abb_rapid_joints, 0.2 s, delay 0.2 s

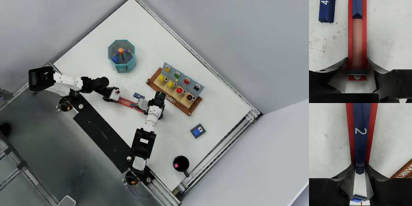R joints 28 111 74 -54 -9 -86, 306 -148 28, -7 15 -99, 91 42 0, 19. L joints -35 74 16 14 23 20, 194 100 20, 31 -70 -64, -91 -41 0, 40. Camera 116 -321 1487, 15 16 -98, 72 -70 0
T_ROB_R: MoveAbsJ [28.1,110.6,73.8,-53.6,-8.9,-86.1], vmax, fine, tool0;
T_ROB_R: g_MoveTo 19.1;
T_ROB_L: MoveAbsJ [-35.4,74.2,16.3,14.2,22.9,19.7], vmax, fine, tool0;
T_ROB_L: g_MoveTo 40.0;

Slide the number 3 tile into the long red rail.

T_ROB_R: MoveAbsJ [33.9,110.8,74.8,-52.8,-10.0,-79.3], vmax, fine, tool0;
T_ROB_R: g_MoveTo 0.0;
T_ROB_L: MoveAbsJ [-35.4,74.2,16.3,14.1,23.0,19.9], vmax, fine, tool0;
T_ROB_L: g_MoveTo 0.0;
